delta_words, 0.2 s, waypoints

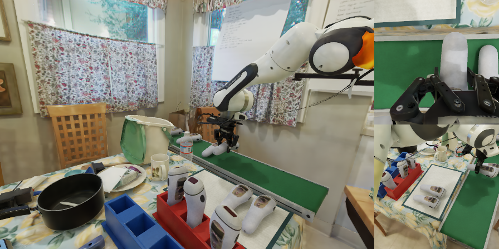R 208 374 889, -4 100 -2, -67 -2 74, 52. Camera 471, 1 27 96, 100 -4 0

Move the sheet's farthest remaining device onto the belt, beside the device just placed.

R right 4 down 19 away 35 tipaway 1 ccw 1 tipright 2 close 40
